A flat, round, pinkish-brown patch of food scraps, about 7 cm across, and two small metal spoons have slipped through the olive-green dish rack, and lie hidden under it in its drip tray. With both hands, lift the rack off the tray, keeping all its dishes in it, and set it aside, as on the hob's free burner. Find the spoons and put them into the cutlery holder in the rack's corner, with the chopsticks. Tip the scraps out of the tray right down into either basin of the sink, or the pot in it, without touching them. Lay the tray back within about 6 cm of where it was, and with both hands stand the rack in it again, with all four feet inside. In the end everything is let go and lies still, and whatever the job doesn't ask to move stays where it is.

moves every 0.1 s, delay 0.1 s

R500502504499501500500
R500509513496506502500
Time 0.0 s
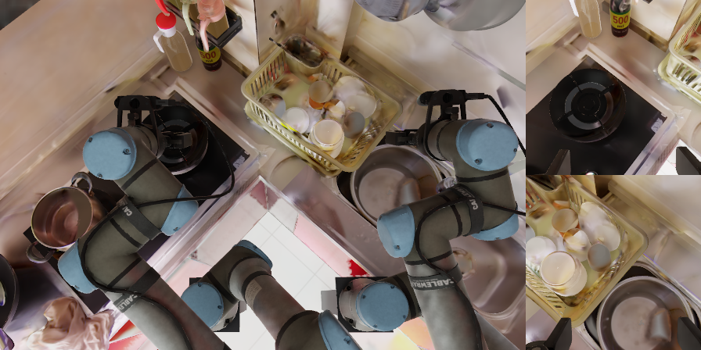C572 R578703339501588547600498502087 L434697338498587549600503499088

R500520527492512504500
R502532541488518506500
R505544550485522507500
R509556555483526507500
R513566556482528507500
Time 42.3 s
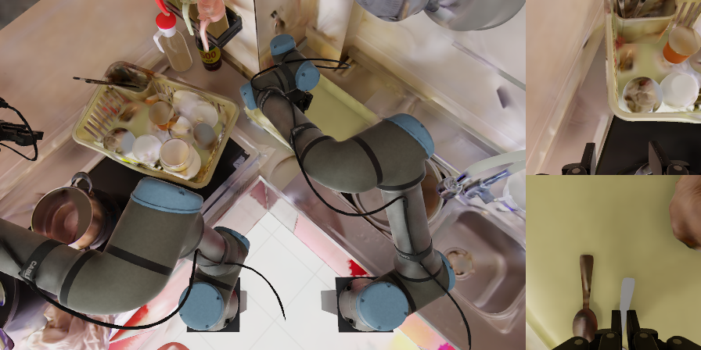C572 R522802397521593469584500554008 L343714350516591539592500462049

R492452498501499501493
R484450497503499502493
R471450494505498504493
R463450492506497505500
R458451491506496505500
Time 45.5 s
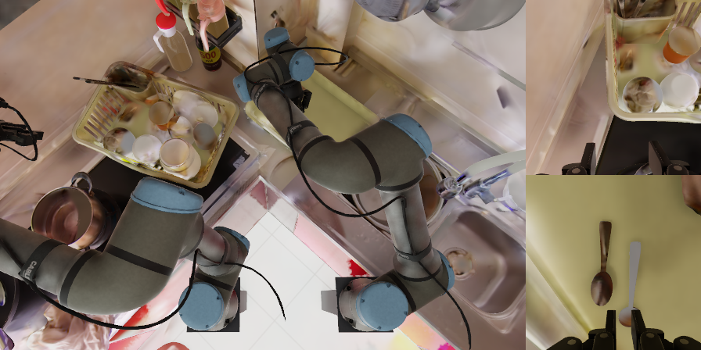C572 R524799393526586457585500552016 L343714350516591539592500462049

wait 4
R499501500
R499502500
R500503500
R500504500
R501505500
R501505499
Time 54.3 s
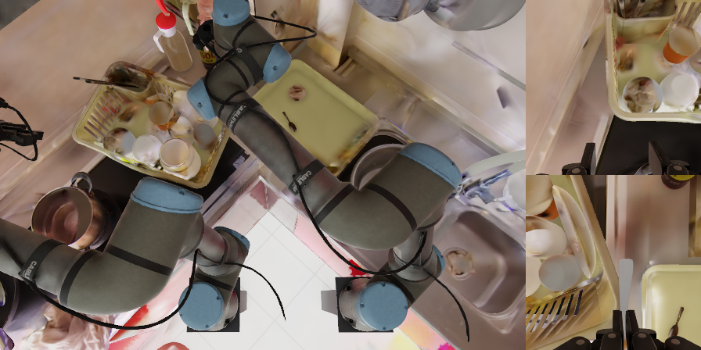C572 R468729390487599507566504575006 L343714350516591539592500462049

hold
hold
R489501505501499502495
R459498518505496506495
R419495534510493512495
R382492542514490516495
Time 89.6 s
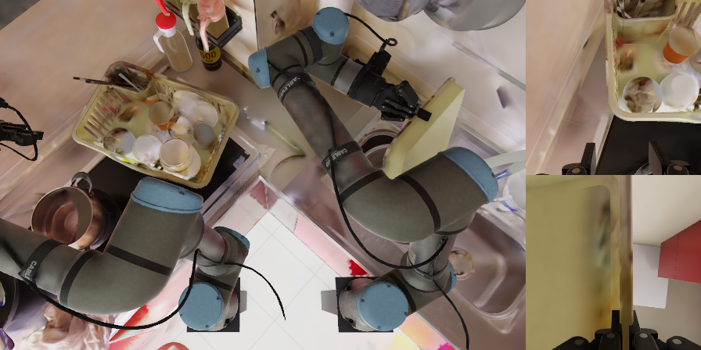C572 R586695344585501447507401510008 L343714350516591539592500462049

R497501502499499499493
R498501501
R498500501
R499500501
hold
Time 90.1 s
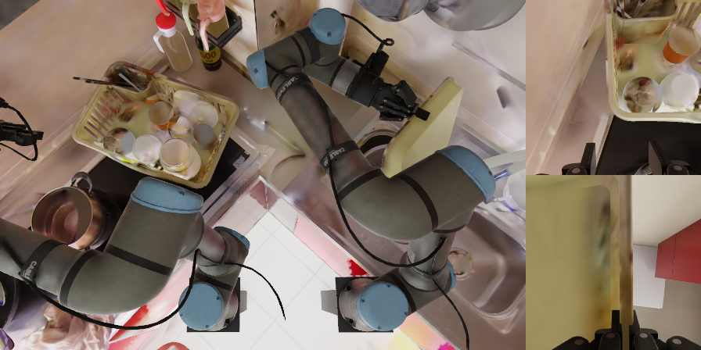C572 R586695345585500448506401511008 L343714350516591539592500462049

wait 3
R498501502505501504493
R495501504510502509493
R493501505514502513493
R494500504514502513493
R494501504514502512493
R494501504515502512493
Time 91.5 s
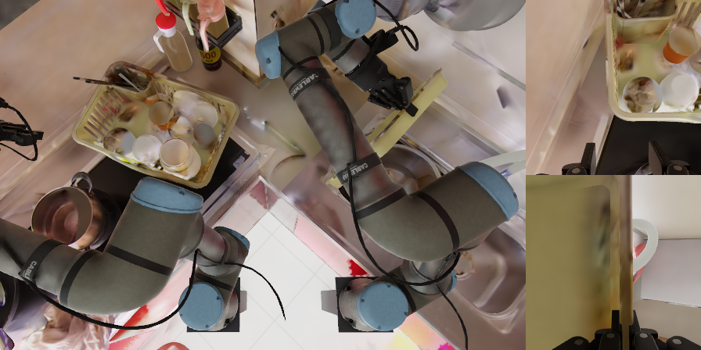C572 R579698349574549455540413471008 L343714350516591539592500462049

R490513503511500509493
R490514503509500508493
R493509502507500505493
R494509502506500505493
R493510502506500505493
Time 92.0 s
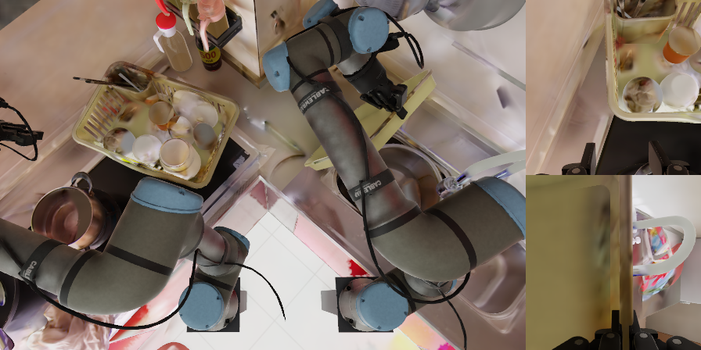C572 R575703351568562462548422460008 L343714350516591539592500462049

R491514502508500507493
R491512502507500506493
R491513502507500506493
R492513502507500506493
R492515502508500507493
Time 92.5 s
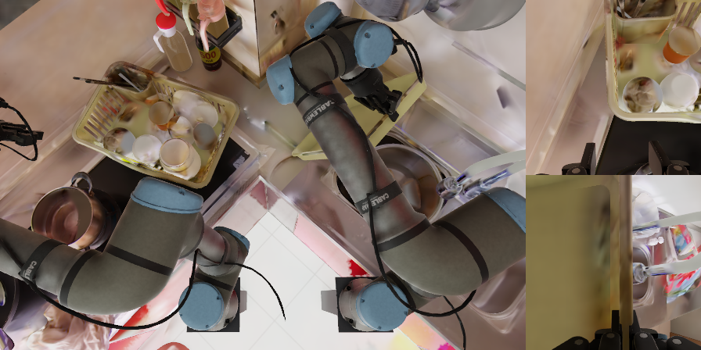C572 R571710352562572469555432451008 L343714350516591539592500462049

R492513502507500507493
R493514502507500506493
R495514502507500506493
R496516502507500507493
R496516503507500507493
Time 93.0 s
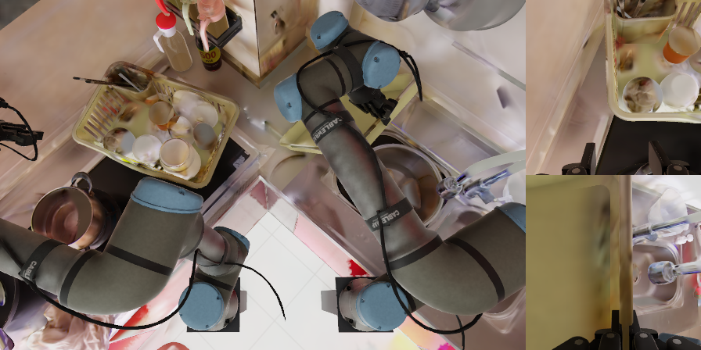C572 R568716353554581478561444445008 L343714350516591539592500462049

R498516502506500507493
R499516502506500506493
R501516501506500506493
R501517502506500506493
R501515501505500506493
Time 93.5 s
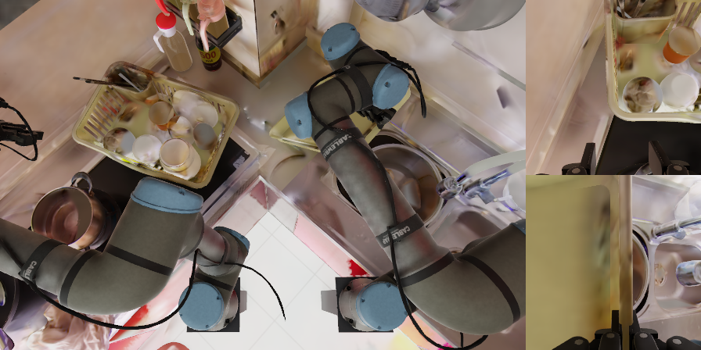C572 R568724354546587486566455440008 L343714350516591539592500462049

R501515501504500506493
R501515501505500505493
R501516502505500505493
R501516502505500505493
R501516501504501505493
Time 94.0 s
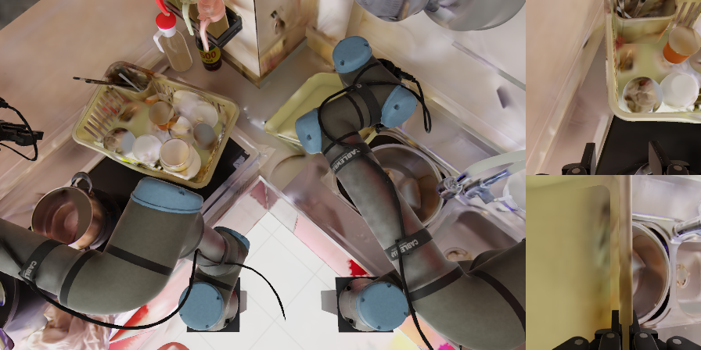C572 R568731355539592492570465437008 L343714350516591539592500462049

R501513501504501505493
R501513501504500504493
R501514501504500505493
R501517501504500505493
R501516501504500505493
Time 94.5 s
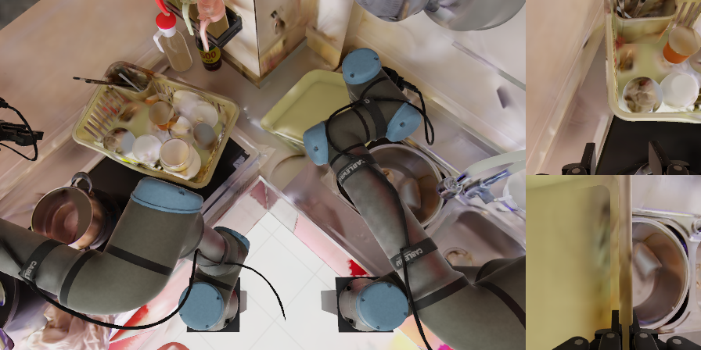C572 R568738355533594498571474435008 L343714350516591539592500462049

R501516501505500504493
R501514501504500504493
R501515502504500504493
R501515502504500505493
R501516501504500505493
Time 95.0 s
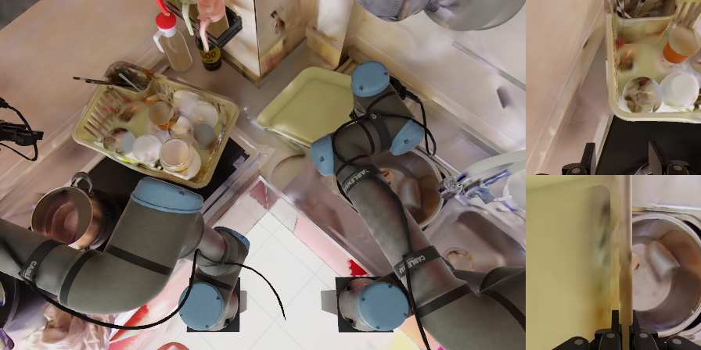C572 R568745356527596504573482434008 L343714350516591539592500462049

R501516501504500505493
R501516502504500504493
R501515502504500504493
R501514502504500504493
R501515501503500504493
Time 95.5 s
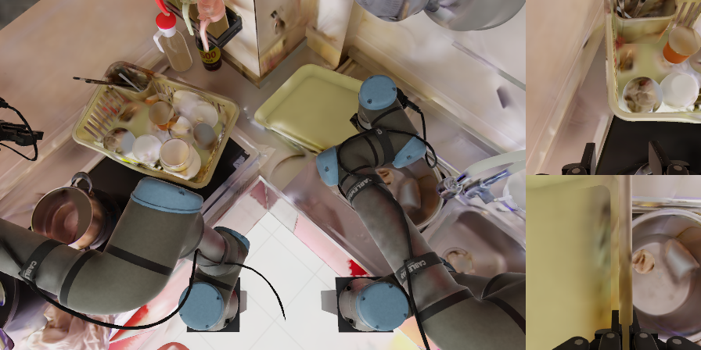C572 R569752356521597509574491433008 L343714350516591539592500462049

R501516502504500504493
R500516502504500504493
R500516502504500504493
R500514501503500504493
R501514501503500504493
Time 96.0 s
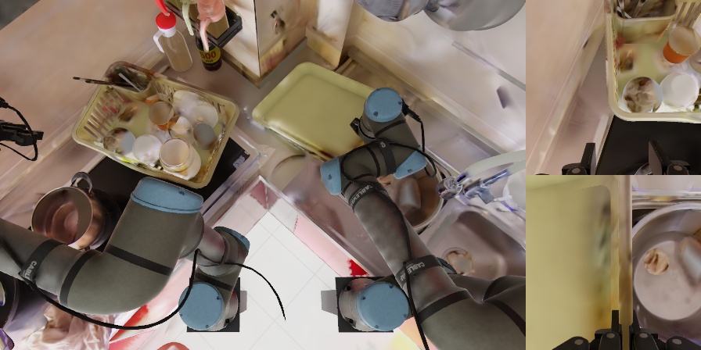C572 R569760357515598514574499433008 L343714350516591539592500462049

R500515502503500504493
R500517502504500504493
R500517502504500504493
R501517502504500504493
R501515502503500503493
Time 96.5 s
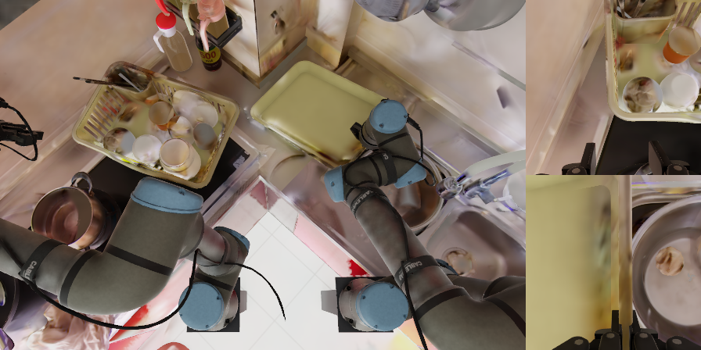C572 R569767358509598520574506433008 L343714350516591539592500462049

R500515502503500503493
R500515502503500504493
R500516502504500504493
R500516502504500504493
R499516501504500504493
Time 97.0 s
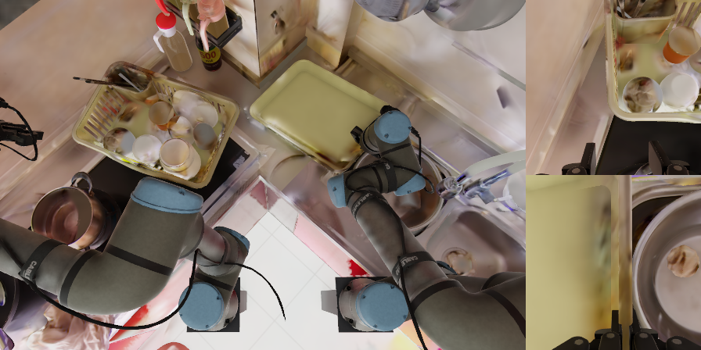C572 R568775359504597525573514434008 L343714350516591539592500462049

R500515502503500504493
R500515502503500503493
R500515502503500503493
R499516502503500504493
R499516502503500504493
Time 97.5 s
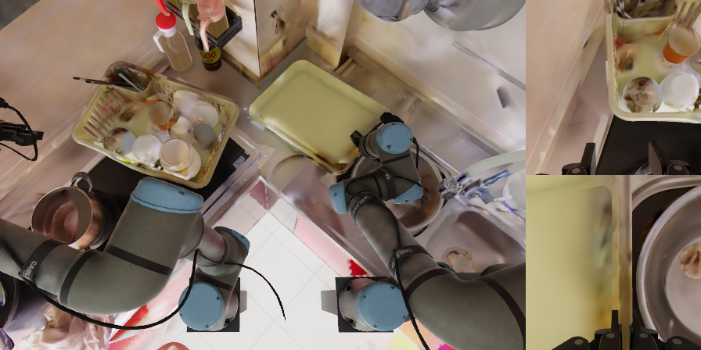C572 R568781359499596529572521434008 L343714350516591539592500462049

R499516502503500504493
R500515501503500503493
R500514502503500503493
R499514502503500503493
R499513502503500503493
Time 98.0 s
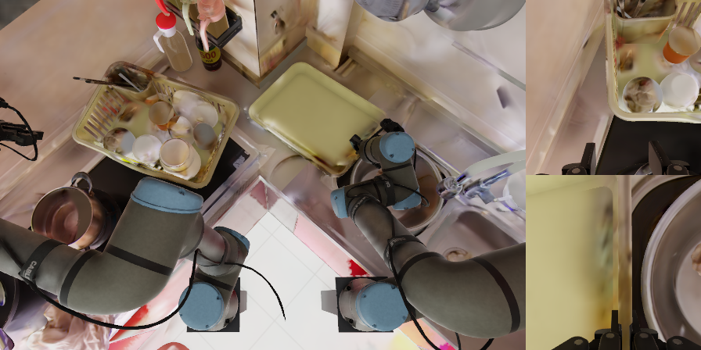C572 R568788360494594533571527435008 L343714350516591539592500462049

R499513501503500503493
R500511501502500502493
R500510501502500502493
R500509501
R500508501502500502493
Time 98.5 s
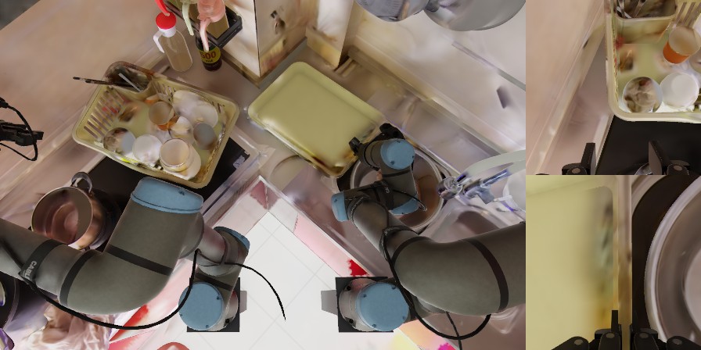C572 R567793361491593536570531436008 L343714350516591539592500462049

R500506501
R500506501
R500505500
R500506500
R500504500
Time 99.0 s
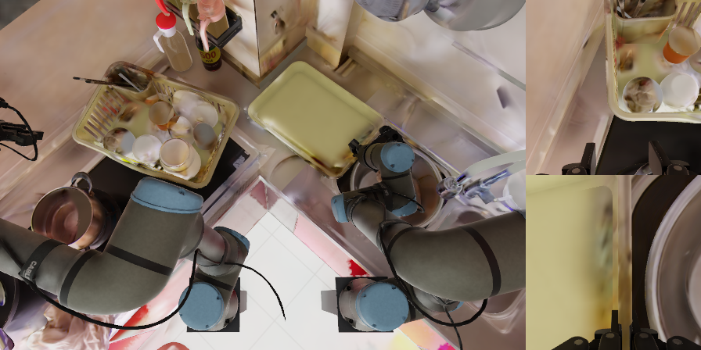C572 R567796361490592537570533436008 L343714350516591539592500462049

R500505500
R500504500
R500504500
R500503500
R500503500
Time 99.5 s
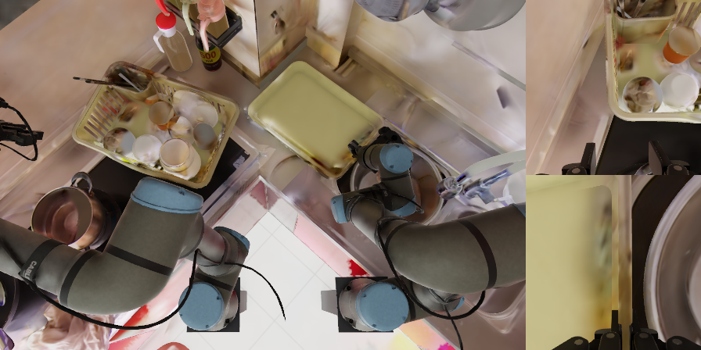C572 R567798361490592537570533436008 L343714350516591539592500462049

R500503500
hold
R500502500
hold
R500502500
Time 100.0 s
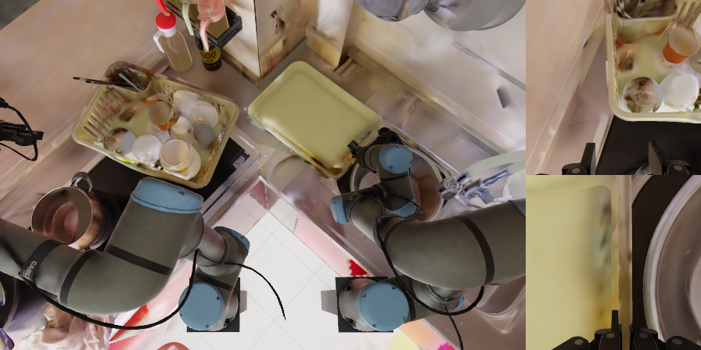C572 R567799361490592537570533436008 L343714350516591539592500462049

R500502500500500499493
R500503500
R500503500
R500503499499500500493
R500502500
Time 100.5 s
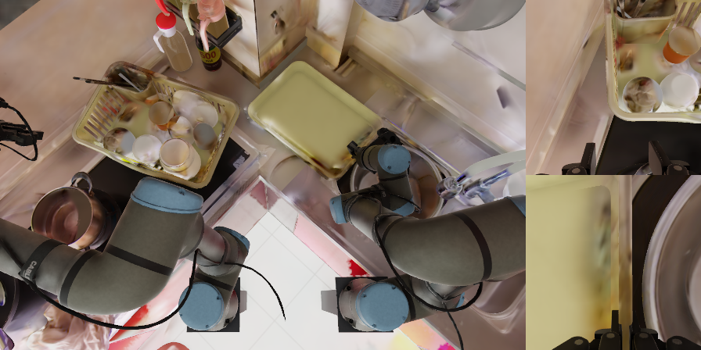C572 R567800361491593537570532436008 L343714350516591539592500462049

hold
hold
hold
hold
R500500500500500500525
R500500500500500500525
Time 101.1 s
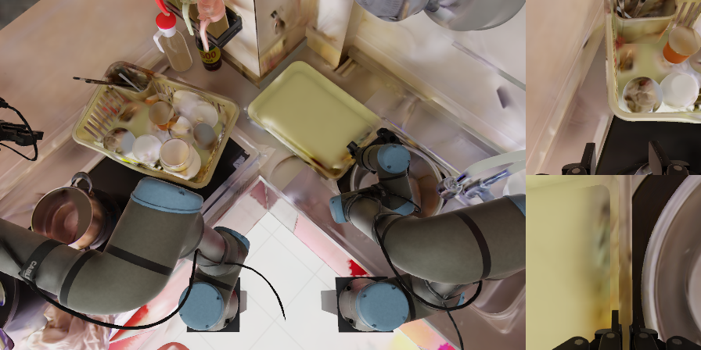C572 R567801361491593536570531436008 L343714350516591539592500462049

R500500500500500500525
R500500500500500500511
hold
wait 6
R502484494
R503468487
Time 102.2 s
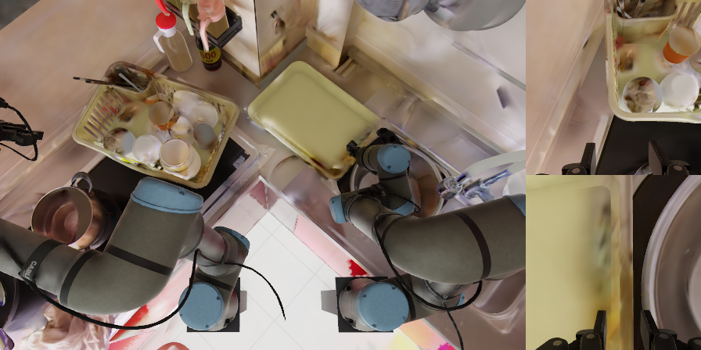C572 R567800361491593536570531436032 L343714350516591539592500462049

R498451490498497499517
R491449497495495499517
R481444510491491498515
R476444515490489498500
R473443519489487497500
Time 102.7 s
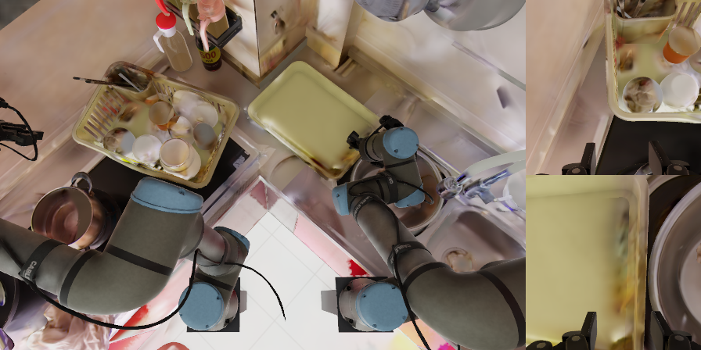C572 R563776361490596526576524440049 L343714350516591539592500462049

R473444518489487497500
R473444518489488495500
R473444519490488495500
R483465512494492496500
R493485505497496499500
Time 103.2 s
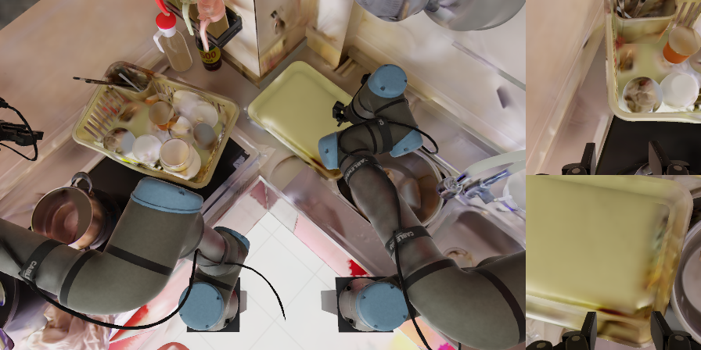C572 R551752369493599510587511453049 L343714350516591539592500462049

R500502498
hold
hold
hold
R490498504
R462493514498499499500
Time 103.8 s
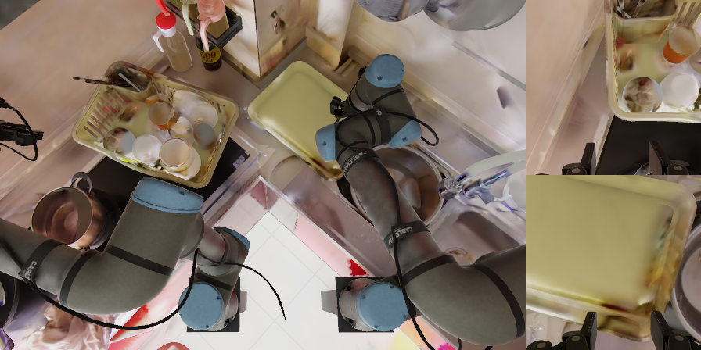C572 R551752369493599509588510453049 L343714350516591539592500462049

R422485525497497498500
R384481528496495497500
R359481520496494497500
R349485507495494496500
R356489492496495496500
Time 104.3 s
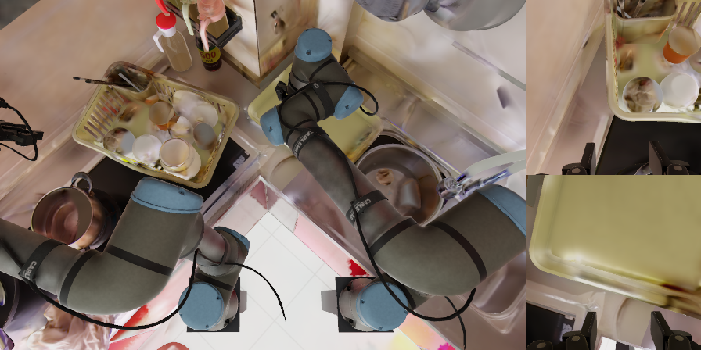C572 R501745378496600503591504459049 L343714350516591539592500462049

R380493484497496496500
R420496484499497497500
R463498491
R491500497
hold
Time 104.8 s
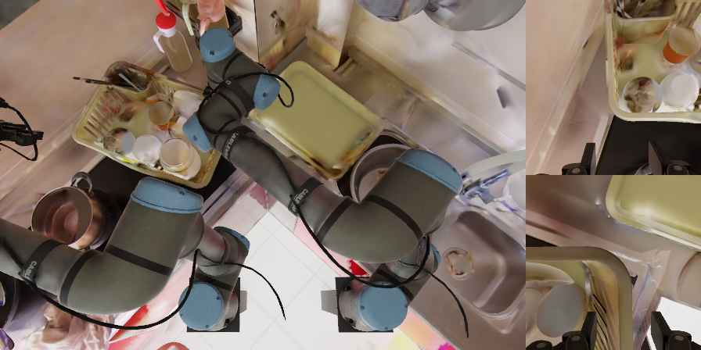C572 R468743374501600500593499462049 L343714350516591539592500462049

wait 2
L501509508
L503531527
L509558551
L518576564
L525575561
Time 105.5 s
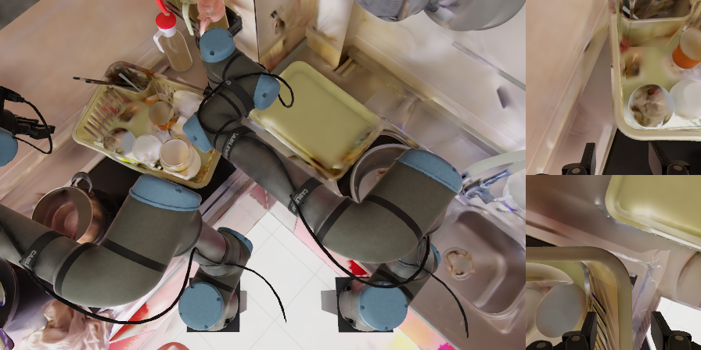C572 R468743374501600500593499462049 L346730365516591539592500462049

L522555542
L512527520
L503507505
hold
hold
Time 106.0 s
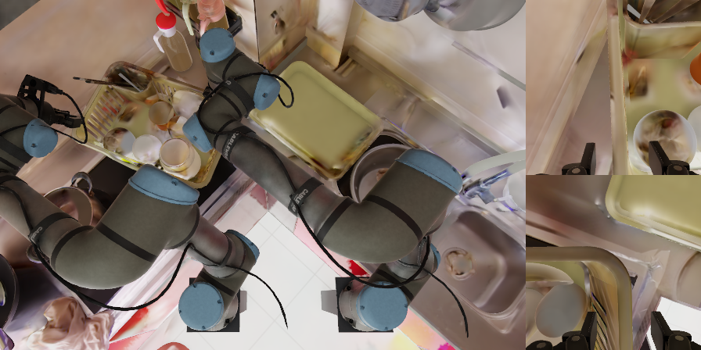C572 R468743374501600500593499462049 L351744375516591539592500462049

hold
R500506500 L501506502
R500512500 L502512505
R500512500 L502511505
R499512500 L502511504
R499513501 L502511504
R499513500 L502512504
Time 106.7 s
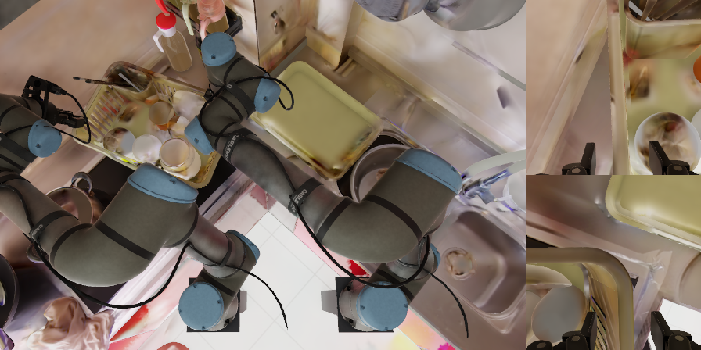C572 R468748374500600500593500462049 L352749377516591539592500462049

R500512500 L502510504
R500512500 L502509503
R500513500 L502510504
R500510501 L502507503
R500508500 L501507503
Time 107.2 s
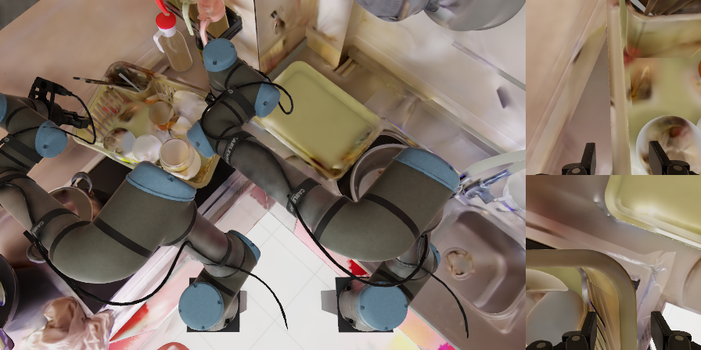C572 R468752374500600500593500462049 L353752379516591539592500462049

R499508500 L502507502
R500509500 L501508503
R500506500 L502505502
R500506500 L501505502
R500506500 L501504502
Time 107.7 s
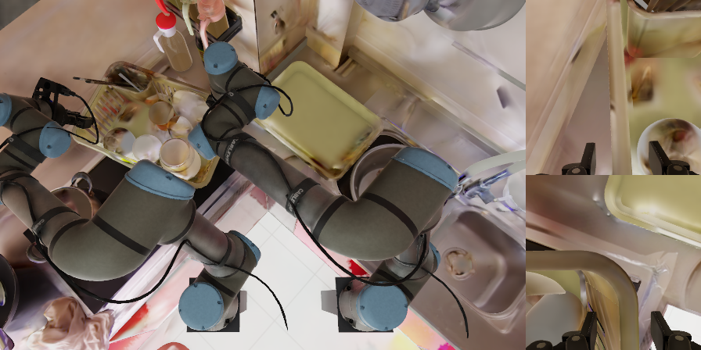C572 R468754374500600500593500462049 L353754380516591539592500462049

R500505500 L501504501
R500503500499500500460 L501502500500500500460
R500502500500500500460 L500501500500500500460
R500502500500500500460 L500500500500500500460
R500501500500500500471 L500500500500500500470
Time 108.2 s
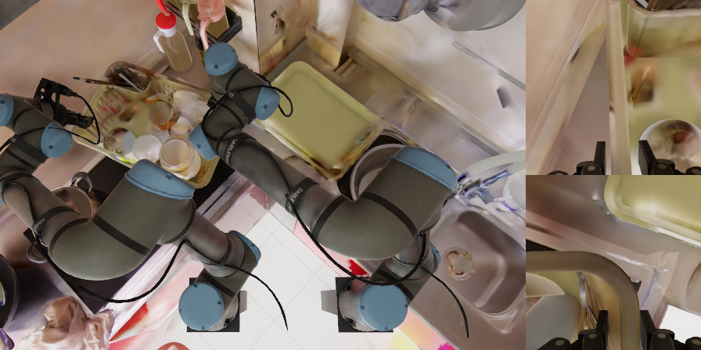C572 R468755374500600500593500462024 L353755380516591539592500462018

R499501500499500500476 L501500500500500500483
R499501500499500500476 L500500500500500500483
R499501500500500500476 L500500500500500500483
hold
hold
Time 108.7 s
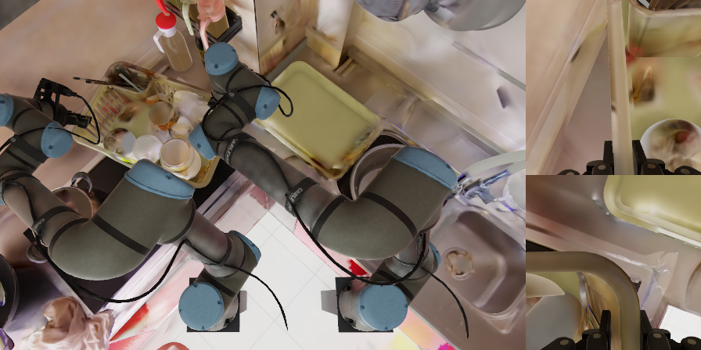C572 R468755374500600500593500462024 L353755380516591539592500462018

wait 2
R499498500 L500497500
R499496500 L500495500
R499493500 L500492500
R499491500 L500489501
R499489500 L500487501
R499488500 L500487501
R498491500 L499490501
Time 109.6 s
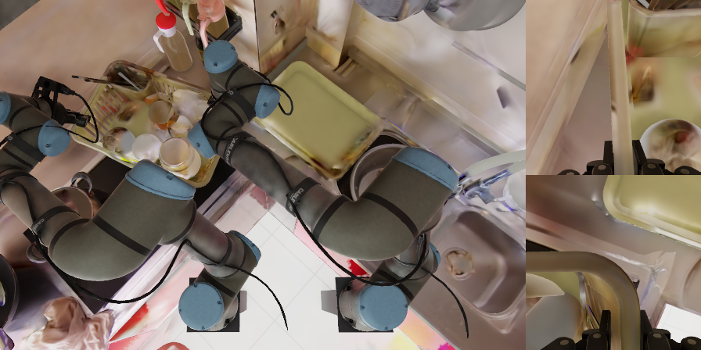C572 R468752374501600500593499462024 L354752380516591538592499462018

R498495500 L500493501
R499498500 L500496501
R499498500 L500497501
R499498500 L500497501
R499498500 L500497501
R499498500 L500497501
R499498500 L500497501
R499490500 L500488501
R499481500 L500480501
R499474500 L501473500
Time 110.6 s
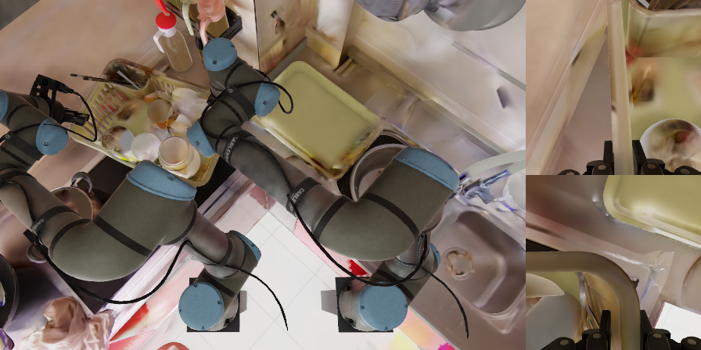C572 R468749374501600500593499462024 L354749380517591538592499462018

R501474499 L502473500
R507474496 L508472496
R513473493 L514472493
R520474489 L521473489
R524477487 L525477487
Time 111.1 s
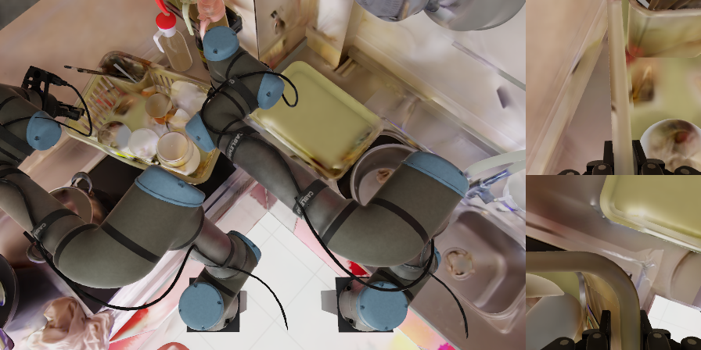C572 R472738372501600500593499462024 L358738378516591538592500462018

R526479486 L527478486
R526479486 L527478486
R521484488 L523483490
R517489491 L518489493
R513493493 L515493495
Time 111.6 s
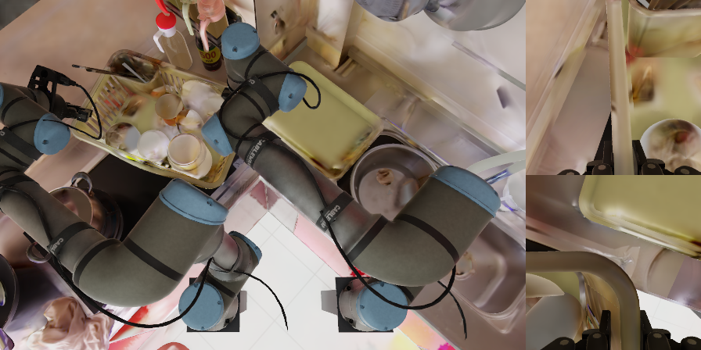C572 R483731366501600500593499462024 L368731372516591538592500462018

R513494493 L515493495
R512494493 L514493495
R512497493500501500490 L514496497501501500490
R513499492 L515499498
R514501492500502501490 L516501499501502500490
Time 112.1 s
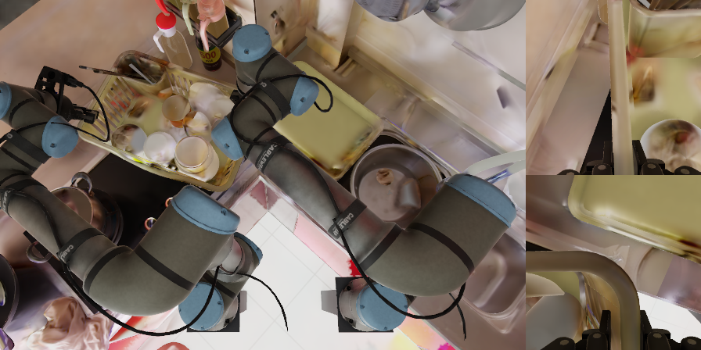C572 R489729363501600500592499461024 L374729370517591539592500461018

R514501493 L517500499
R514501493 L516499499500502500490
R514501493500501500490 L516500498
R512501493 L514500498
R512501493500502500490 L514501498500501501490
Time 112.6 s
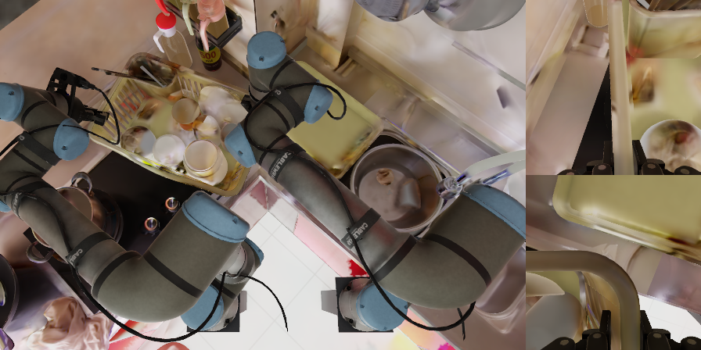C572 R495730359501600500592499460024 L381730369518591538591499459018

R513501493 L515500499501502501490
R514501493 L516500499
R514501493500501501490 L516501498501502500490
R514502493500502501490 L516501499
R514502493 L516501499
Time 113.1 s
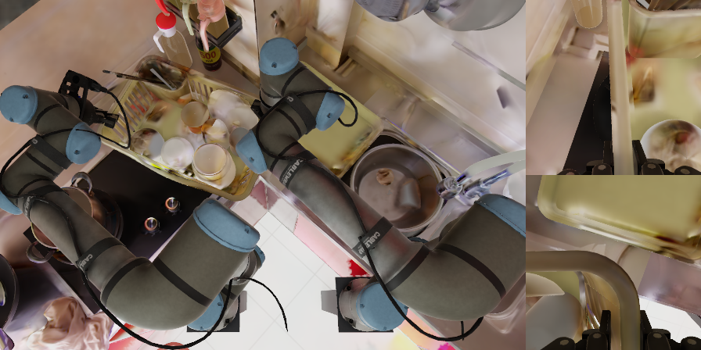C572 R502731356501600499591499458024 L387731368518591538590500457018

R512501494 L514500499500501500490
R512501494501501500490 L515500499
R513501494 L515500499500502500490
R515502494501502500490 L517501499
R514501494 L517501500501502500490
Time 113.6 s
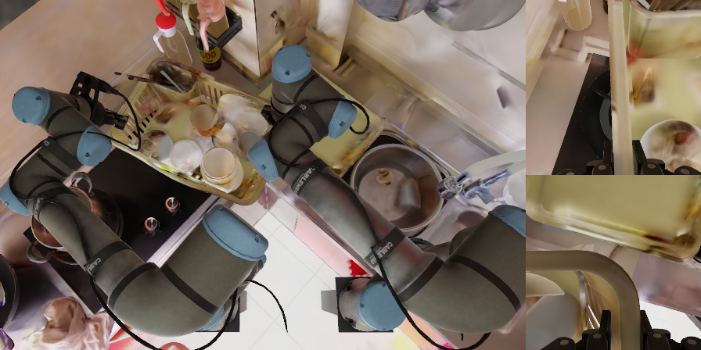C572 R508732353501600500590499456024 L394732368519591537589499455018

R514502494500502501490 L517502499
R514501494 L516501500500502501490
R512501495 L514500500
R512501495500501500490 L514500501500502501490
R513502496 L515501500
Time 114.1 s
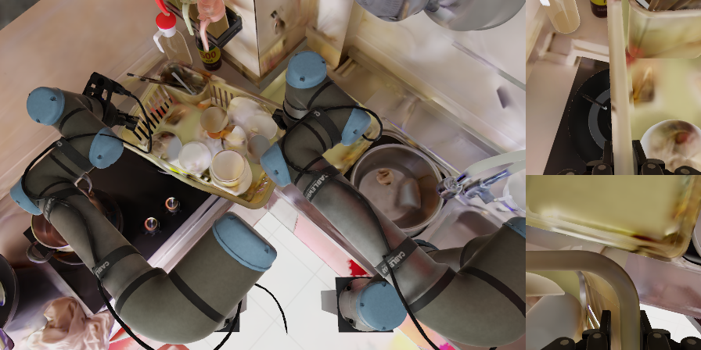C572 R514733350501600499589499454024 L401733367520591537588500453018

R514502496500502500490 L517501501
R515502496 L518501502501501500490
R514502496501502501490 L517501502501502500490
R515502496 L518501502
R512501497 L514500502
